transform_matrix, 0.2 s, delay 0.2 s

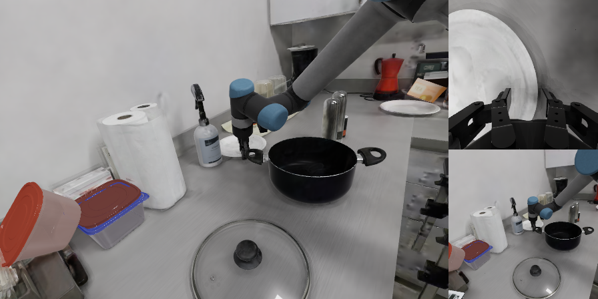R 778 -78 32, 24 -24 -94, -66 67 -34, 40. Camera 318 522 430, 61 -65 -45, -77 -63 -13
matrix: -0.710 -0.661 0.244 0.778 -0.704 0.669 -0.239 -0.078 -0.005 -0.341 -0.940 0.032; gripper: 0.040

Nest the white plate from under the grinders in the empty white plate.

matrix: -0.705 -0.666 0.244 0.780 -0.710 0.663 -0.239 -0.083 -0.002 -0.341 -0.940 0.027
